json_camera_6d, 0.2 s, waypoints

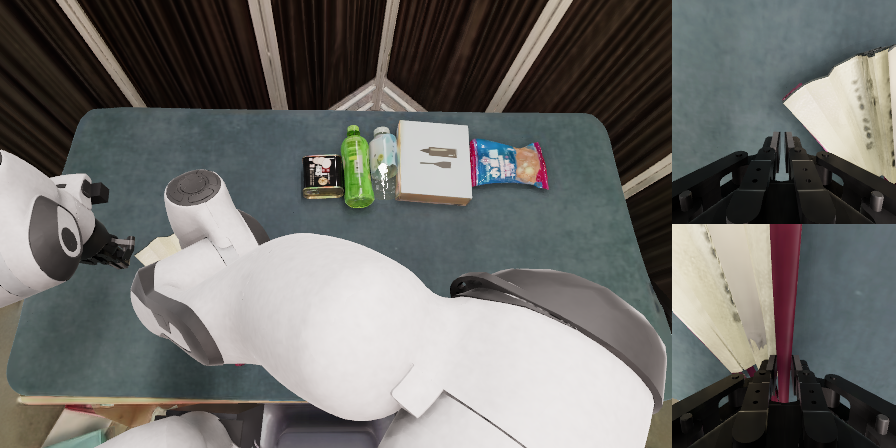R -221 128 770, -12 54 83, 95 -17 25, 14. L -418 71 744, 1 41 91, 99 -14 5, 6. Camera 846, 1 -37 -93
{"right": {"position": [-0.221, 0.128, 0.770], "rotation": [-0.278, -0.824, 0.494, 0.954, -0.175, 0.245], "gripper": 0.014}, "left": {"position": [-0.418, 0.071, 0.744], "rotation": [-0.149, -0.901, 0.408, 0.989, -0.141, 0.051], "gripper": 0.006}}

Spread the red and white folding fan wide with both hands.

{"right": {"position": [-0.257, 0.124, 0.792], "rotation": [-0.360, -0.793, 0.492, 0.929, -0.260, 0.262], "gripper": 0.000}, "left": {"position": [-0.438, 0.076, 0.770], "rotation": [-0.360, -0.846, 0.394, 0.933, -0.334, 0.136], "gripper": 0.000}}
